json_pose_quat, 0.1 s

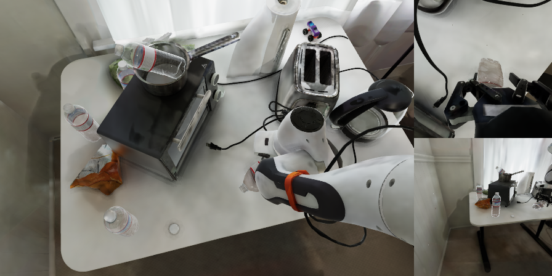R 518 -4 28, -1 -1 -100, -94 -33 2, 88. Camera 322 268 856, 40 -10 -91, -26 -97 0
{"arm": {"position": [0.518, -0.004, 0.028], "rotation": [0.009, 0.817, -0.577, -0.001], "gripper": 0.088}}

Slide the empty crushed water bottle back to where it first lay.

{"arm": {"position": [0.527, -0.004, 0.023], "rotation": [0.001, 0.814, -0.580, 0.001], "gripper": 0.048}}
